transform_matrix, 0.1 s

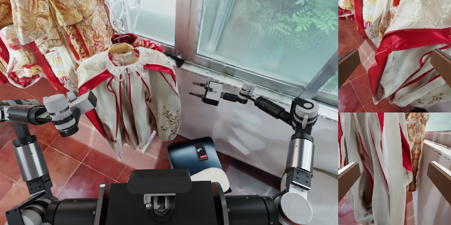R 695 -183 625, 32 95 0, 95 -32 0, 74. L 452 344 869, 84 23 -49, 39 -88 26, 74. Camera -101 -18 1558, 56 -2 -83, -2 -100 1
right matrix: 0.003 0.946 0.325 0.695 0.001 -0.325 0.946 -0.183 1.000 -0.003 -0.001 0.625; gripper: 0.074
left matrix: 0.378 0.390 0.840 0.452 0.407 -0.884 0.227 0.344 0.831 0.256 -0.493 0.869; gripper: 0.074

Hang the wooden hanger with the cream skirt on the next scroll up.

right matrix: 0.003 0.946 0.323 0.695 0.001 -0.323 0.946 -0.183 1.000 -0.002 -0.002 0.625
left matrix: 0.276 0.371 0.887 0.475 0.326 -0.904 0.277 0.307 0.904 0.213 -0.370 0.897
